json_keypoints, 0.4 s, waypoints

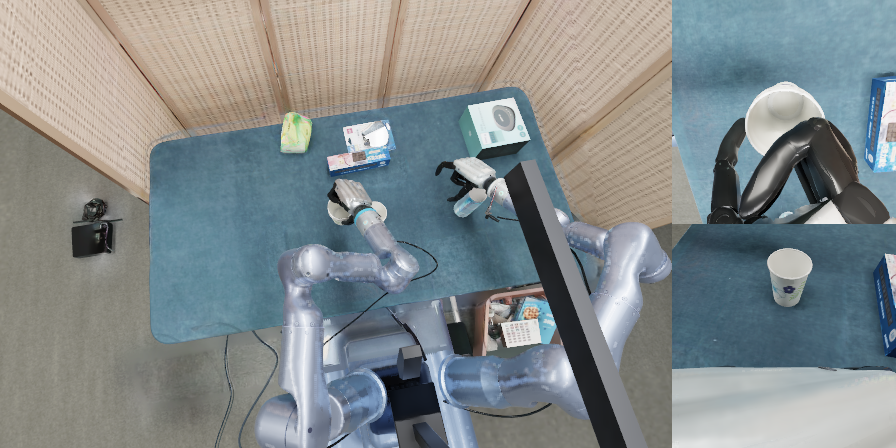R 490 -238 146, -11 72 -68, 98 20 5, 77, tips -23 81 133, -33 143 143, -36 73 93, -45 82 72, -60 80 61. L 450 76 199, 0 0 -100, 100 -3 0, 73, tips 33 78 131, 46 140 137, 41 79 82, 52 86 67, 65 83 53. Camera 139 135 1113, 28 -4 -96, -15 -99 -1
{"right": {"points": [503.0, -325.4, 227.9, 441.9, -248.1, 143.9, 537.1, -228.9, 148.6], "thumb": [-23.5, 80.6, 132.6], "index": [-33.2, 142.6, 142.7], "middle": [-35.8, 73.0, 93.3], "ring": [-45.0, 82.3, 71.6], "little": [-59.5, 79.9, 60.6]}, "left": {"points": [450.4, 76.6, 318.8, 496.8, 74.9, 198.8, 404.0, 77.4, 198.8], "thumb": [33.0, 78.1, 131.3], "index": [46.0, 140.0, 136.6], "middle": [41.1, 79.3, 81.9], "ring": [52.5, 86.3, 66.5], "little": [64.9, 82.8, 52.6]}}

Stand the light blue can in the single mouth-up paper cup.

{"right": {"points": [494.6, -371.3, 270.3, 427.1, -322.5, 169.0, 528.1, -291.8, 171.6], "thumb": [-23.4, 81.1, 132.2], "index": [-33.3, 141.8, 142.8]}, "left": {"points": [448.5, 109.1, 320.7, 493.2, 112.0, 200.7, 404.1, 105.8, 200.6], "thumb": [33.2, 77.4, 131.8], "index": [46.0, 140.3, 136.6]}}
